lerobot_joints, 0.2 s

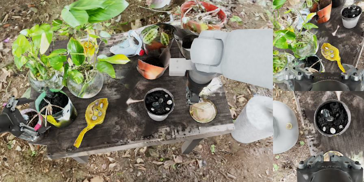R joints -103 -76 53 97 84 -28 -42, 462 -135 172, 0 0 -100, 99 -10 0, 14. L joints 142 -16 -119 -120 -43 36 49, 397 346 247, 51 -37 -78, -78 -58 -23, 101. Camera 144 27 882, 46 3 -89, 0 -100 -3
{"right_j1.pos": -102.5, "right_j2.pos": -76.3, "right_j3.pos": 53.4, "right_j4.pos": 97.4, "right_j5.pos": 83.6, "right_j6.pos": -27.6, "right_j7.pos": -41.5, "right_grip.pos": 14, "left_j1.pos": 142.4, "left_j2.pos": -15.8, "left_j3.pos": -118.9, "left_j4.pos": -120.4, "left_j5.pos": -42.8, "left_j6.pos": 35.7, "left_j7.pos": 48.9, "left_grip.pos": 100}

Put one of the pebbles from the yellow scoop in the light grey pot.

{"right_j1.pos": -100.4, "right_j2.pos": -73.4, "right_j3.pos": 50.6, "right_j4.pos": 98.8, "right_j5.pos": 80.8, "right_j6.pos": -25.5, "right_j7.pos": -43.0, "right_grip.pos": 14, "left_j1.pos": 145.7, "left_j2.pos": -11.3, "left_j3.pos": -124.1, "left_j4.pos": -122.4, "left_j5.pos": -37.6, "left_j6.pos": 36.8, "left_j7.pos": 54.1, "left_grip.pos": 100}
